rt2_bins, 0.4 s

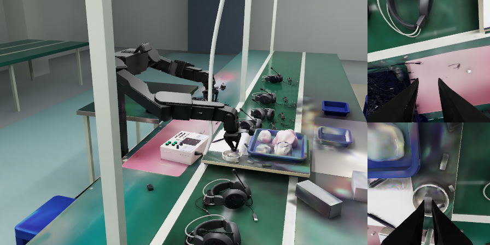R 639 -179 112, 14 9 -99, 1 -100 -9, 14. L 380 353 158, 26 -5 -96, -17 -99 0, 40. Camera 954 -1725 812, -33 88 -34, 94 35 0

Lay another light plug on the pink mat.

0 102 103 142 126 128 144 232 128 128 128 128 128 128 154
